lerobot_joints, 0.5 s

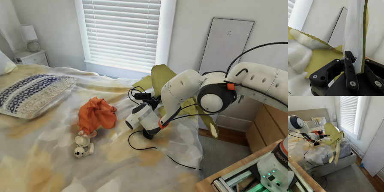R joints 36 83 1 -60 -89 77 -65, 677 150 143, 44 -88 16, -83 -34 43, 4. Camera -68 646 712, 75 -35 -56, -40 -91 4
{"j1.pos": 35.9, "j2.pos": 82.8, "j3.pos": 0.7, "j4.pos": -59.9, "j5.pos": -88.6, "j6.pos": 76.9, "j7.pos": -65.0, "grip.pos": 4}

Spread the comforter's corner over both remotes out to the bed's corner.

{"j1.pos": 36.0, "j2.pos": 82.7, "j3.pos": 0.7, "j4.pos": -59.8, "j5.pos": -88.7, "j6.pos": 77.1, "j7.pos": -65.8, "grip.pos": 0}
